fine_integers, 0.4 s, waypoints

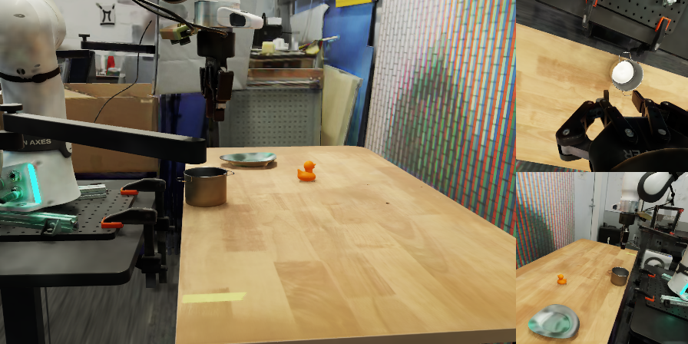R 344 36 198, -4 1 -100, -35 94 2, 42. Camera 384 -1047 339, 4 97 -23, 100 -4 1
34398,3558,19842,5554,-30582,-223,4177

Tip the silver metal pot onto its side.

34530,3932,13487,8421,-30262,-2,3641
